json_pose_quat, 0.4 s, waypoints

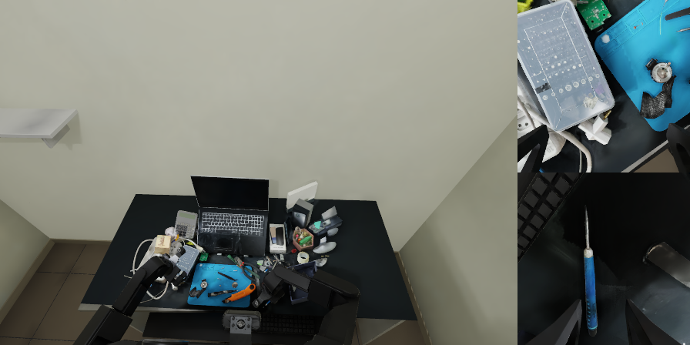R 325 -80 26, 2 0 -100, 73 69 1, 36. L 378 354 131, 27 -20 -94, -60 -80 0, 99. Camera -55 -61 1257, 69 5 -72, 5 -100 -2
{"right": {"position": [0.325, -0.080, 0.026], "rotation": [0.009, 0.396, 0.918, 0.003], "gripper": 0.036}, "left": {"position": [0.378, 0.354, 0.131], "rotation": [0.055, 0.935, -0.312, 0.161], "gripper": 0.099}}

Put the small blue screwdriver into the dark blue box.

{"right": {"position": [0.314, -0.077, 0.009], "rotation": [-0.001, 0.394, 0.919, -0.004], "gripper": 0.035}, "left": {"rotation": [0.055, 0.934, -0.313, 0.161]}}
